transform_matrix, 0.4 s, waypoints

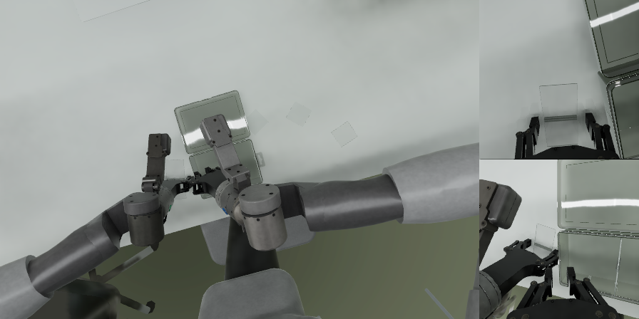R 251 34 126, 15 43 -89, -1 -90 -43, 19. L 235 129 20, 0 -1 -100, -26 -97 0, 63. Camera 381 -93 762, -19 7 -98, -29 -96 -1
right matrix: 0.989 -0.013 0.148 0.251 -0.076 -0.902 0.425 0.034 0.128 -0.432 -0.893 0.126; gripper: 0.019
left matrix: 0.966 -0.259 0.003 0.235 -0.259 -0.966 -0.005 0.129 0.004 0.004 -1.000 0.020; gripper: 0.063

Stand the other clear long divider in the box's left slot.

right matrix: 0.989 -0.013 0.148 0.251 -0.075 -0.902 0.425 0.034 0.128 -0.432 -0.893 0.126
left matrix: 0.966 -0.258 0.000 0.233 -0.258 -0.966 0.000 0.130 0.000 0.000 -1.000 0.012
